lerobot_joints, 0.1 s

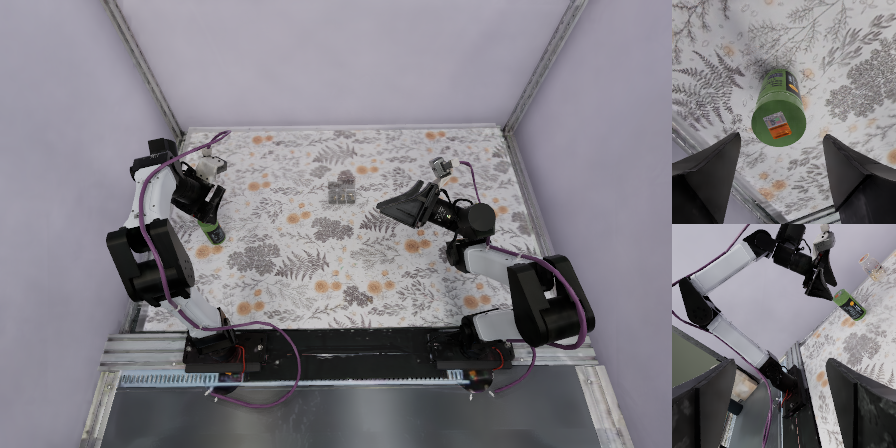R joints 13 77 24 79 -54 74, 246 -82 285, 32 91 25, 64 -1 -77, 76. L joints 16 95 78 -58 17 46, 328 378 137, 32 -20 -93, -54 -84 0, 70. Camera -196 25 966, 51 0 -86, -1 -100 -1
{"right_j1.pos": 13.2, "right_j2.pos": 77.1, "right_j3.pos": 24.3, "right_j4.pos": 78.5, "right_j5.pos": -54.4, "right_j6.pos": 74.0, "right_grip.pos": 88, "left_j1.pos": 15.8, "left_j2.pos": 95.3, "left_j3.pos": 77.8, "left_j4.pos": -57.8, "left_j5.pos": 16.6, "left_j6.pos": 46.3, "left_grip.pos": 80}

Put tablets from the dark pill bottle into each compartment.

{"right_j1.pos": 13.2, "right_j2.pos": 77.1, "right_j3.pos": 24.3, "right_j4.pos": 78.5, "right_j5.pos": -54.4, "right_j6.pos": 74.0, "right_grip.pos": 88, "left_j1.pos": 15.8, "left_j2.pos": 96.3, "left_j3.pos": 75.5, "left_j4.pos": -54.9, "left_j5.pos": 16.5, "left_j6.pos": 46.3, "left_grip.pos": 81}
